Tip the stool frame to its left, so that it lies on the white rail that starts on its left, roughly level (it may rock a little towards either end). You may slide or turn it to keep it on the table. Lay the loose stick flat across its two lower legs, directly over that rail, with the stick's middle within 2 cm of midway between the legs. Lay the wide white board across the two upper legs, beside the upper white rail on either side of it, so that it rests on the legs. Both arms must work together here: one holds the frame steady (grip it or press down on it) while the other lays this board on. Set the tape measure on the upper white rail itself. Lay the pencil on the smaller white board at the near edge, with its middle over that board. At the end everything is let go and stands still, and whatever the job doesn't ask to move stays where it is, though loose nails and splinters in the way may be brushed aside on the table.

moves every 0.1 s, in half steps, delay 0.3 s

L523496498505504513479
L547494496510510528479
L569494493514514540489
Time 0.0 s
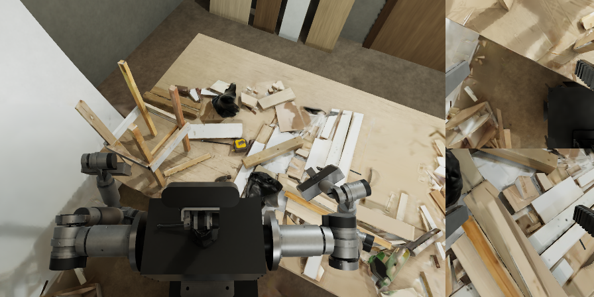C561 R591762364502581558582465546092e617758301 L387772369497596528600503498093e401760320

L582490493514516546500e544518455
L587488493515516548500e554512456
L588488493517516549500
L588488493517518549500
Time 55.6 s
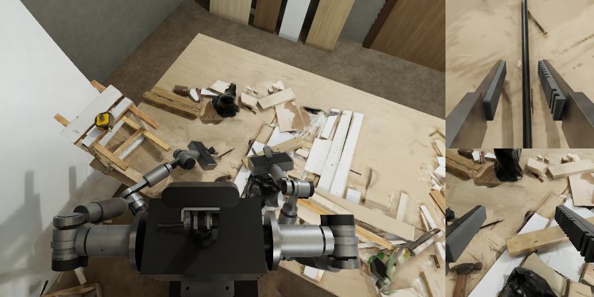C561 R541755393485558580599501517060e555765287 L496824418556574536554500416028e410749335

L500500500500500500495
hold
hold
hold
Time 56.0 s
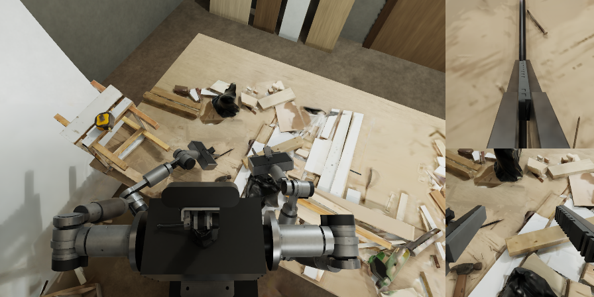C561 R541755393485558580599501517060e555765287 L496824419556574536554500416000e410749335

L500468500
L500438500
L492428488500504500500
L484428474500508500500
L470450445501516502500
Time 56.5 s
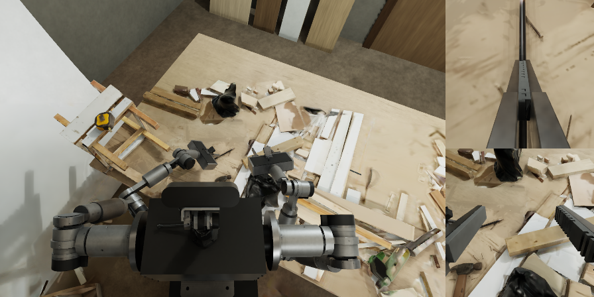C561 R541755393485558580599501517060e555765287 L496818418556574536554500416000e407750334

L460474421501522502500
L452490404498528501500
L444504393498530501500
L440508388498532501500e419522450
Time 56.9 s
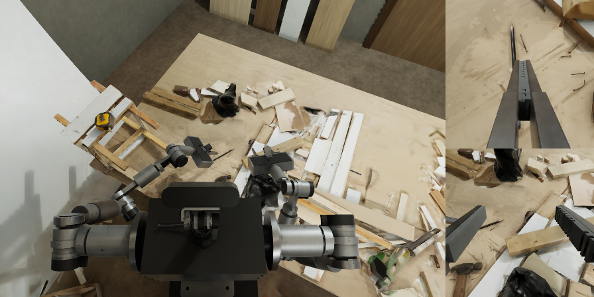C561 R541755393485558580599501517060e555765287 L492805410559574532546501411000e399753332

L439508386498532501500e423516450
L442506389498530501500
L442508387498532501500
L447510396500530500500
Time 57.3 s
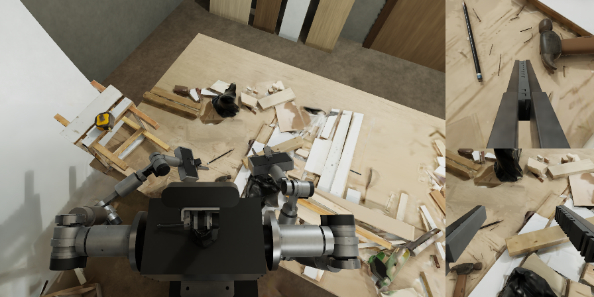C561 R541755393485558580599501517060e555765287 L480805387565575517524501403000e381757324

L451512407498526501500
L464528434498518501500
L477542459500510500500e486508467
L490542478e502512474
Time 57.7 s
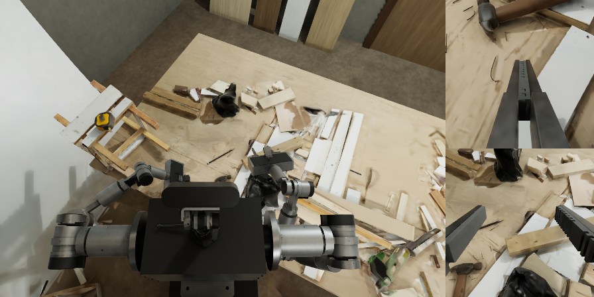C561 R541755393485558580599501517060e555765287 L469807365567575502501501400000e366757316

L497538491
L499532498
L499530498
L499516498
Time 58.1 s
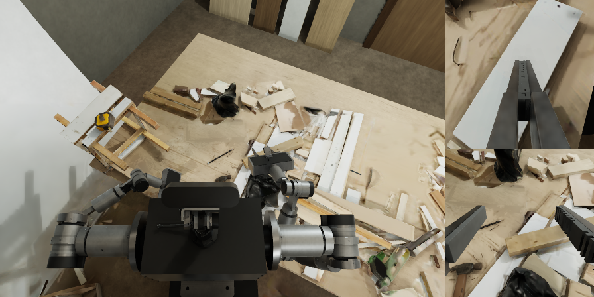C561 R541755393485558580599501517060e555765287 L464816357566575496494501400000e362758311

L502504499
hold
hold
hold
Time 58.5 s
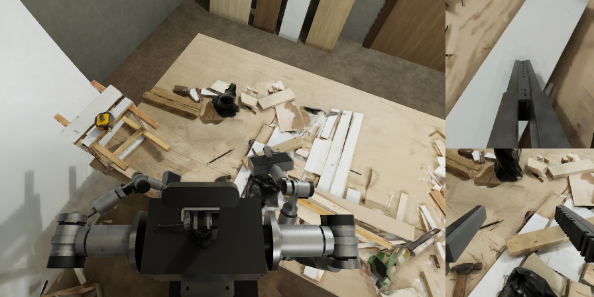C561 R541755393485558580599501517060e555765287 L464820357566575496494501400000e363758310

hold
L501468502498500501528
L501438504500500500528
L510438524502494499520
L519452542500488500507
L534478573500480500500
